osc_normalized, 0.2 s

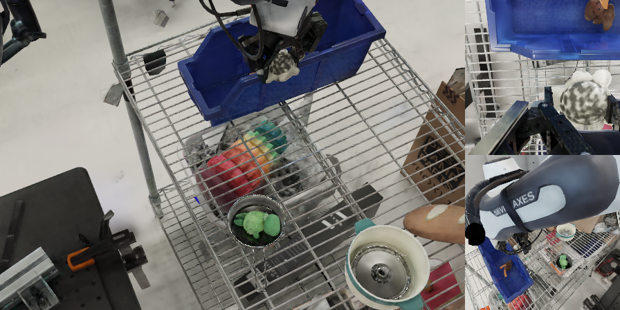R 670 280 175, -3 2 -100, 100 4 -3, 51. Camera 365 -259 904, 20 49 -85, 92 -39 0

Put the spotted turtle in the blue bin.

[-0.033, 0.173, -0.007, 0.008, -0.011, 0.025, 0.75]
